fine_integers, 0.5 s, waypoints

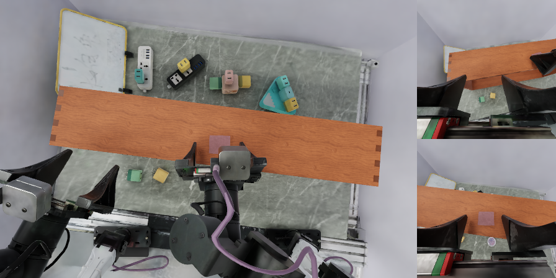R 316 -15 400, 94 3 -35, 4 -100 1, 92. L 280 224 437, 92 -27 -30, -28 -96 0, 92. Camera 298 8 853, 7 -1 -100, 2 -100 1
31561,-1492,39989,-25718,-599,-17879,9166,27961,22420,43658,23790,-3402,17465,9165

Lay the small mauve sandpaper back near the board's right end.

31515,-1530,40080,-25703,-613,-17870,9220,28050,22409,43882,23682,-3305,17648,9210
